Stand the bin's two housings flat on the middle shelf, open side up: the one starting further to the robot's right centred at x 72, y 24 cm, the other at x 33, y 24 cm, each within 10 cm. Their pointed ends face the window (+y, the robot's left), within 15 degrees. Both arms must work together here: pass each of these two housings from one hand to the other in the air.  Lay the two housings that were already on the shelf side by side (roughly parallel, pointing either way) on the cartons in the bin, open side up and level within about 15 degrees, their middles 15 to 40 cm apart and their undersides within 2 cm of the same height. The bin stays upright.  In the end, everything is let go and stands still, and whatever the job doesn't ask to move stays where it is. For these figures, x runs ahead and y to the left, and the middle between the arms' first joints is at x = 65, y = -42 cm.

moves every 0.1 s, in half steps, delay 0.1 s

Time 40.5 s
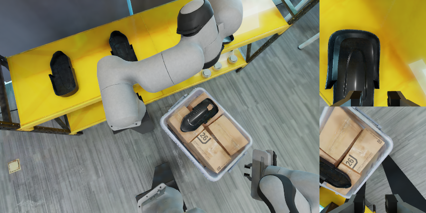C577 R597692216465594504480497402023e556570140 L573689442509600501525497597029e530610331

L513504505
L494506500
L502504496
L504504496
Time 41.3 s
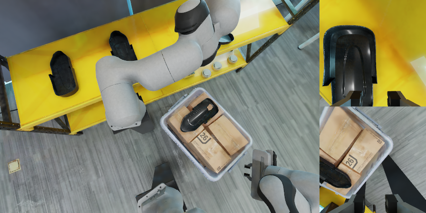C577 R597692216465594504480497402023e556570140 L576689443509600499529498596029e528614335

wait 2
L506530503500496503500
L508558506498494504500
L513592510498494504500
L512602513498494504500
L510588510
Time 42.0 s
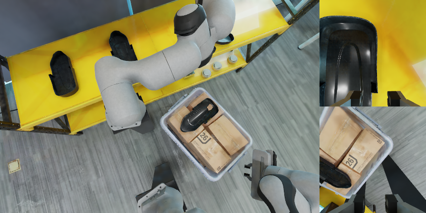C577 R597692216465594504480497402023e556570140 L578703444506600499525500597029e527621338

L510576504499498501500
L507552502
L504542502
L503524503500500500471
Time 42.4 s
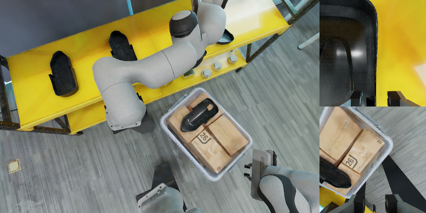C577 R597692216465594504480497402023e556570140 L579717444505600498524501597029e524632343

L501512501500500500471
L501502501500500500486
hold
L501480499
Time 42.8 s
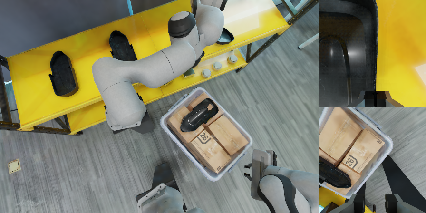C577 R597692216465594504480497402023e556570140 L579719445505600498524501597003e523634344

L501460499
L499432499
L497420497e512436486
L497426497e509442489
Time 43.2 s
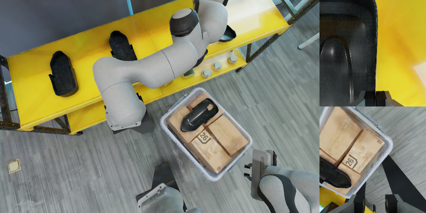C577 R597692216465594504480497402023e556570140 L580710445505600498524500597003e524629342

L497438497
L496472498
L497496497
L499504499
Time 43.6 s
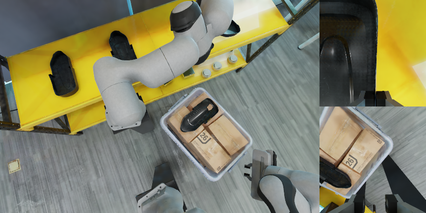C577 R597692216465594504480497402023e556570140 L579699445505600498524501597003e525620341

hold
hold
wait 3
L509500469500494500498
L520502440500490500498
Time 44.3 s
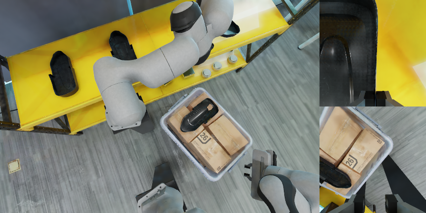C577 R597692216465594504480497402023e556570140 L579700444505600498523501597003e526620339

L535504395500484500498
L538504375500480500498
L534504368500480500498
L534504371501480499498
